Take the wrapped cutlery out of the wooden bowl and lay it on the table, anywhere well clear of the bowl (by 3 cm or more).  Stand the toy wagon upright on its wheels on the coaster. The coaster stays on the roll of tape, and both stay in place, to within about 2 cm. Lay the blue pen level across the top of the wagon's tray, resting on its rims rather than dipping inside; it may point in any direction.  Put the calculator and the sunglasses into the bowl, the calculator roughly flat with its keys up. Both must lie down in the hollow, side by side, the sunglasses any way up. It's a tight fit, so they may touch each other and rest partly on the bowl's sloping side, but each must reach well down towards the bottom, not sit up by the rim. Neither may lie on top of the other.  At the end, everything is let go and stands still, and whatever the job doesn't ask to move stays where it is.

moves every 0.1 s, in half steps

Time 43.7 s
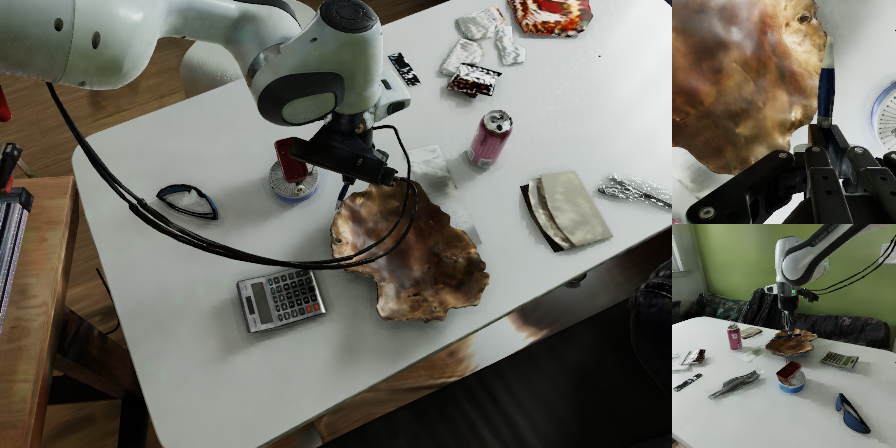C564 R505697368503600497409504541010e399587331

R418482550502554499490
R414482556502556499490
R413484557502556499490
R436484538503542500490
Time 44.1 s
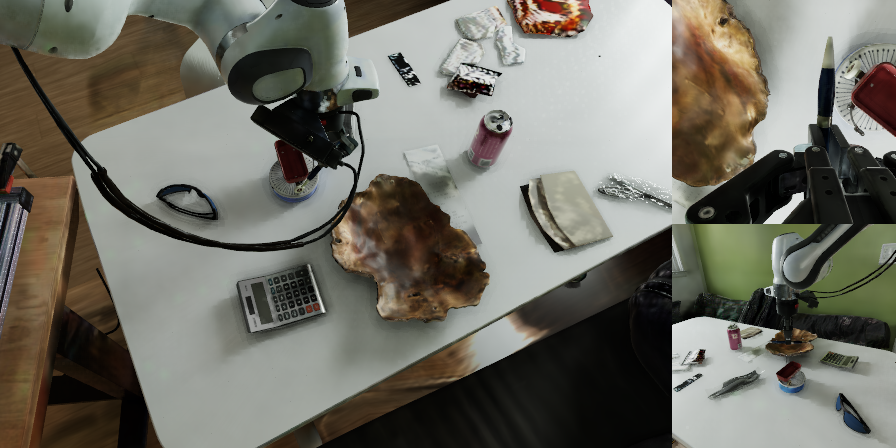C564 R494697377503600497422504562010e393581335

R441486531503538500490
R448488527503538500490
R451490527503538500490
R463490524503528500490
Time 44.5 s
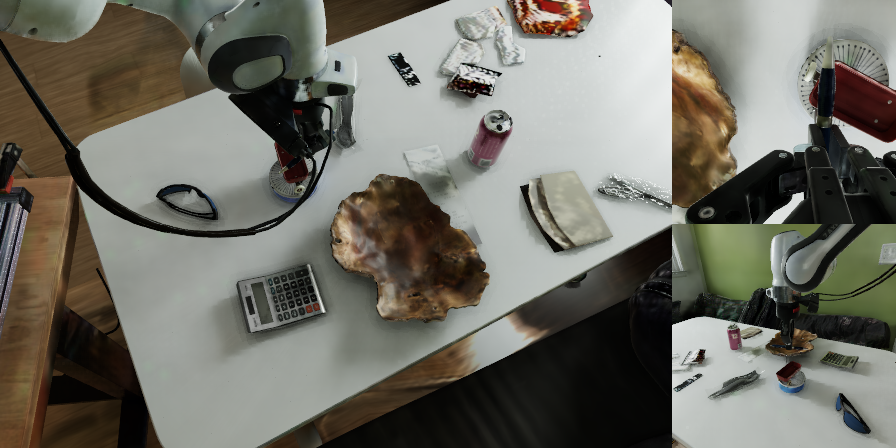C564 R487697382502600496434504575010e389577338

R467488523503524500490
R472488520502520499490
R475488517502520499490
R477488516503518500490
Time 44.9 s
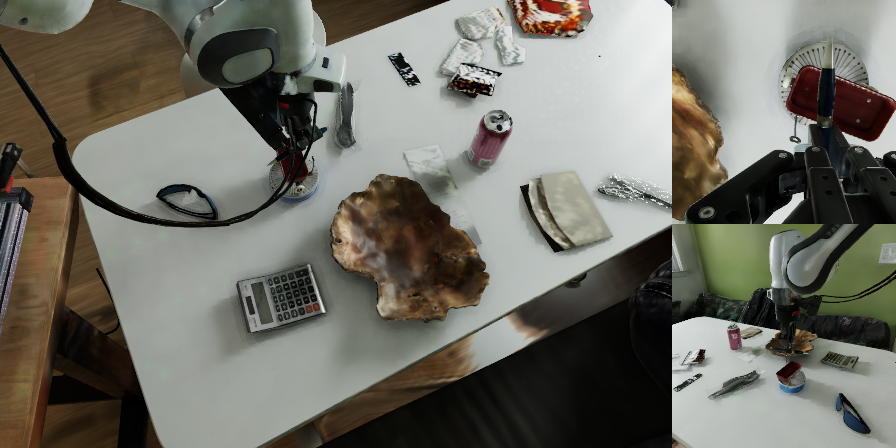C564 R483698385502600496441505580010e387576339

R480488517503516500490
R482486515503516500490
R483486514503514500490
R483488514503514500490
